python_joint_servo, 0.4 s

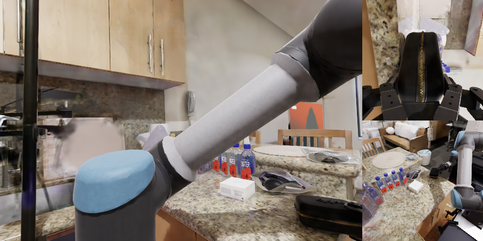R joints -236 -34 78 -44 -49 90, 498 -204 32, 12 99 0, 0 0 100, 56. Camera -94 -283 280, 63 78 2, 78 -63 -4
arm.servo_j([-4.115, -0.596, 1.360, -0.763, -0.849, 1.567])
arm.gripper.move(0.056)

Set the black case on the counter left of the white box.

arm.servo_j([-4.115, -0.642, 1.370, -0.725, -0.849, 1.652])
arm.gripper.move(0.015)
